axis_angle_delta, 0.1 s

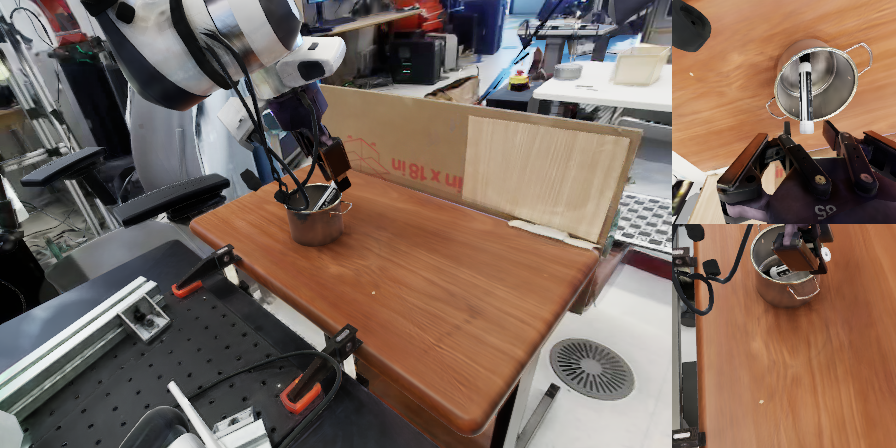R 529 73 90, 30 -9 -95, 29 96 0, 47. Camera 171 -356 360, 53 66 -53, 73 -68 -11

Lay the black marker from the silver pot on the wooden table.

position: 0.0 0.0 0.0; gripper: 3.4
